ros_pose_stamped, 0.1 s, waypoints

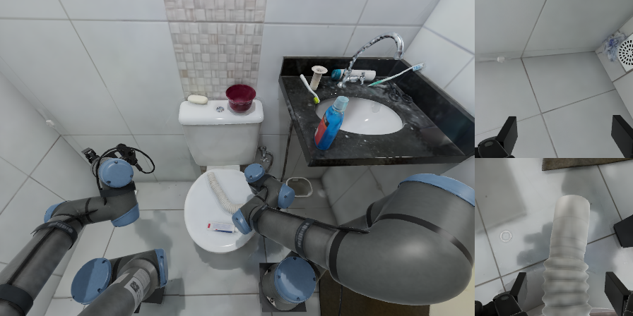R 287 -290 423, -12 -33 -94, -94 34 0, 74. L 364 403 690, 48 67 -56, -36 -43 -83, 88. Camera -76 -115 1300, 62 -2 -78, -1 -100 2
right_pose: {position: {x: 0.2875, y: -0.2899, z: 0.4226}, orientation: {x: 0.567, y: -0.804, z: 0.102, w: 0.147}}
right_gripper: {position: 0.0743}
left_pose: {position: {x: 0.3641, y: 0.4027, z: 0.6905}, orientation: {x: -0.834, y: 0.288, z: -0.135, w: 0.451}}
left_gripper: {position: 0.0876}

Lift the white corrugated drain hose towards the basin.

right_pose: {position: {x: 0.2869, y: -0.2921, z: 0.4188}, orientation: {x: 0.566, y: -0.803, z: 0.105, w: 0.152}}
right_gripper: {position: 0.0024}
left_pose: {position: {x: 0.3649, y: 0.4032, z: 0.6912}, orientation: {x: -0.833, y: 0.288, z: -0.135, w: 0.452}}
